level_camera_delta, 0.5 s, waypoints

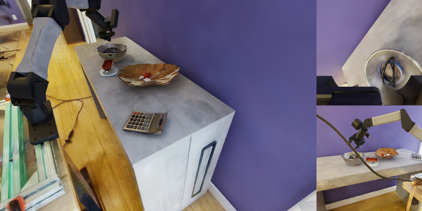R -306 284 1020, 39 73 56, -11 64 -76, 60. Camera 433, -2 64 77, 100 4 0

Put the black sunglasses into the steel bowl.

R499461499507500500499
